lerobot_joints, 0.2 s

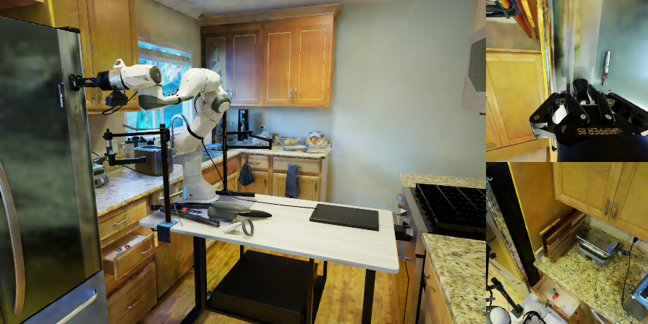R joints 3 -41 69 -108 -46 128 86, 166 591 624, 96 24 -10, -24 97 0, 43. Camera -934 1558 578, 36 -91 -20, -93 -37 0
{"j1.pos": 2.7, "j2.pos": -41.0, "j3.pos": 69.2, "j4.pos": -107.6, "j5.pos": -46.2, "j6.pos": 127.9, "j7.pos": 85.9, "grip.pos": 51}

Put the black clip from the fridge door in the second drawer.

{"j1.pos": 2.4, "j2.pos": -41.3, "j3.pos": 69.3, "j4.pos": -107.8, "j5.pos": -46.9, "j6.pos": 128.5, "j7.pos": 86.6, "grip.pos": 4}
